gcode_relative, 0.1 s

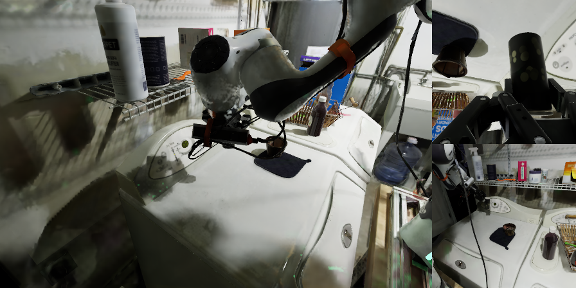R 597 155 196, 24 -62 -75, 92 38 -3, 41. Camera 287 661 505, 49 -69 -53, -80 -59 3

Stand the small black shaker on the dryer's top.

G91 G1 X-2.6 Y11.2 Z-8.9 A-0.8 B-0.5 C-2.1 S1.2
